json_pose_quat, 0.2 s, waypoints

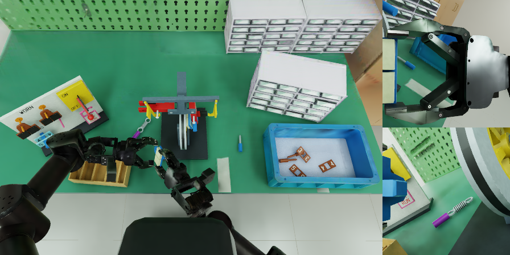R 407 100 156, 72 64 -27, -52 23 -82, 70. L 427 113 151, 4 -96 -29, -51 22 -83, 89. Camera 138 -19 990, 43 1 -90, 2 -100 0
{"right": {"position": [0.407, 0.100, 0.156], "rotation": [0.597, -0.614, 0.509, -0.090], "gripper": 0.070}, "left": {"position": [0.427, 0.113, 0.151], "rotation": [0.142, 0.225, -0.770, 0.581], "gripper": 0.089}}

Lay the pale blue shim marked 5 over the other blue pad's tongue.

{"right": {"position": [0.407, 0.101, 0.158], "rotation": [0.599, -0.613, 0.508, -0.089], "gripper": 0.029}, "left": {"position": [0.428, 0.154, 0.157], "rotation": [0.133, 0.251, -0.751, 0.596]}}
